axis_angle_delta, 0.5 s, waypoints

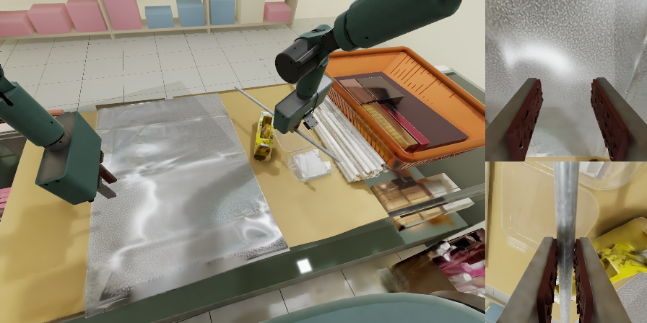R 625 -312 115, 23 -16 -96, -42 88 -24, 8. L 532 162 122, 0 -18 -98, 100 2 0, 30. Base. Head -16 52. Camera 206 -17 558, 59 -21 -78, -27 -96 6

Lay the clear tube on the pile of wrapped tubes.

right position: 1.4 -14.9 1.7; rotation: -0.37 -0.15 -0.92 28.0; gripper: 0.0
left position: 0.0 0.0 0.0; gripper: 3.0
base: 0.0 0.0 0.0
head: 0.0 -0.1
